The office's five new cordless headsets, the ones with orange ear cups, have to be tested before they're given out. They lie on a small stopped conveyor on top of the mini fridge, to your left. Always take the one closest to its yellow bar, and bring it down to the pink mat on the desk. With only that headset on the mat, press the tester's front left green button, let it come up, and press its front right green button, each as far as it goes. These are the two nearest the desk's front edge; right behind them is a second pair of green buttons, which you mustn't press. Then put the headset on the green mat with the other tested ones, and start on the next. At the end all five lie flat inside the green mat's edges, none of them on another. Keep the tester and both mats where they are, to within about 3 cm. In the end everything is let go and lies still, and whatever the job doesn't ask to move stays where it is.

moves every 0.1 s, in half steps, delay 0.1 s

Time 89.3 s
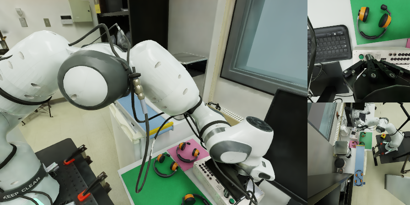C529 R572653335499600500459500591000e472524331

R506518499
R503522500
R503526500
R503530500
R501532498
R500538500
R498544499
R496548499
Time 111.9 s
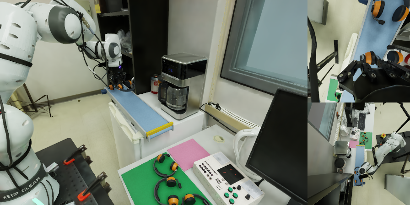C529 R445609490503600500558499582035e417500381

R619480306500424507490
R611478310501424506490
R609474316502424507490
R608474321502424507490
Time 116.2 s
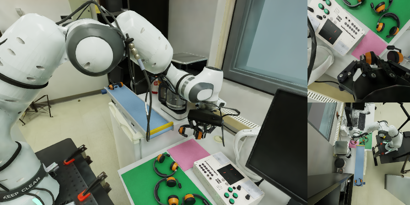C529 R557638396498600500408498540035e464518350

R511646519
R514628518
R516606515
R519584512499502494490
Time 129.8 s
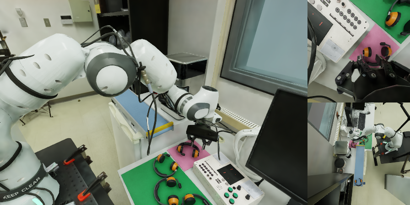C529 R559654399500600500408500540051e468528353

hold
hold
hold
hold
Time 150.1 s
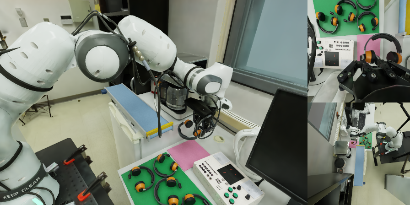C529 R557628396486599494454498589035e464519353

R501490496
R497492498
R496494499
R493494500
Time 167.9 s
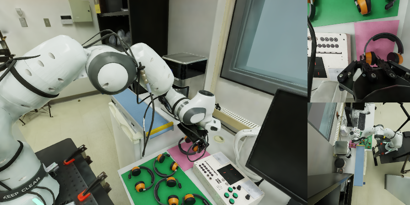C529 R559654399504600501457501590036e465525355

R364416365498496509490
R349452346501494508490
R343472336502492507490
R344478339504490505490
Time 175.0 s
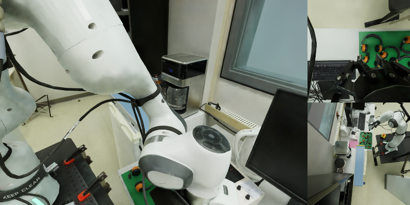C529 R526635304500600501449499586051e445489318

R503504500
R503504500
R503504500
R503504500
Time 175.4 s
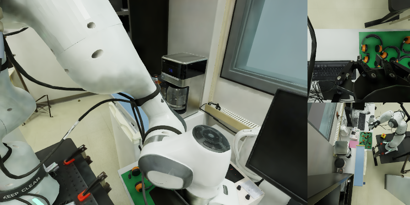C529 R526635304500600500449500586051e445489318

R503504500
R503504500
R503504500
R503504500
R503504500
R503504500
R503504500
R503504500
R506502499
R506500499
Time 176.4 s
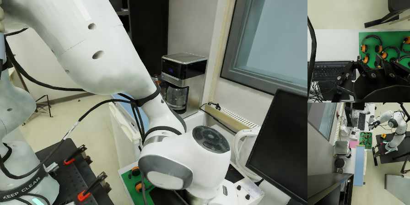C529 R526636304500600500449499586051e445489318

R506500499
R506500499
R504500501
hold
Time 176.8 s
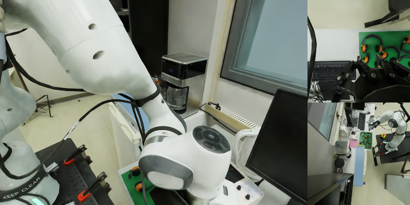C529 R526636304500600500449500586051e445489318

hold
hold
hold
hold
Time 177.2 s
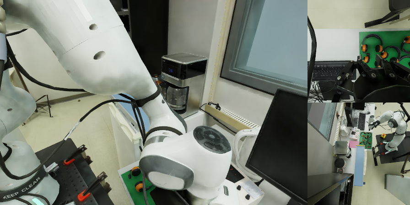C529 R527636304500600500449500586051e446489318

hold
hold
hold
hold
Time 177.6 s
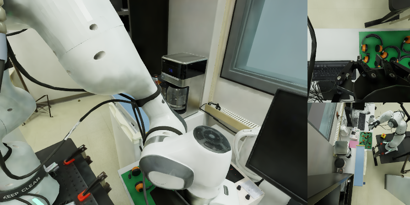C529 R527636304500600500449500586051e446489318

done
